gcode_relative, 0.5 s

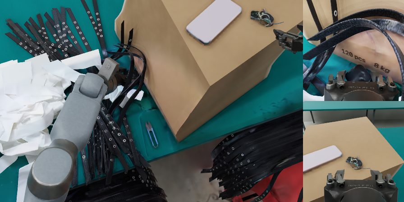R 706 -352 438, 80 17 -58, 20 -98 -1, 63. L 819 74 18, 58 -38 -72, -59 -81 -4, 61. Camera 180 3 1125, 43 0 -90, -1 -100 0

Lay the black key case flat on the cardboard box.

T1 G91 G1 X0.0 Y0.0 Z0.0 A0.0 B0.0 C0.0 S64.6
T2 G91 G1 X5.5 Y3.6 Z12.0 A-1.9 B-1.1 C-0.8 S43.1
